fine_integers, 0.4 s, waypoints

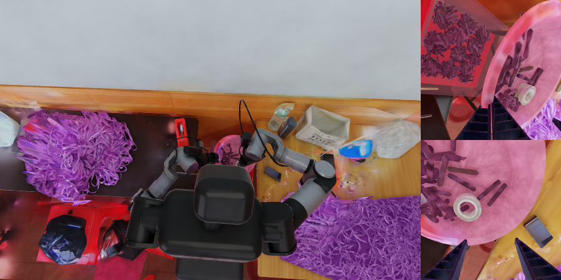R 296 -186 122, 0 0 -100, 43 -91 0, 65. L 308 -20 70, 24 -53 -81, 34 -74 58, 4. Camera -1 8 1333, 32 1 -95, 6 -100 1
29608,-18613,12217,30640,6836,51,6492,30799,-1955,6985,24715,5372,1758,418

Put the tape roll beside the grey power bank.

30340,-14369,12123,30920,5489,20,6564,30804,-1960,6991,24714,5371,1759,0
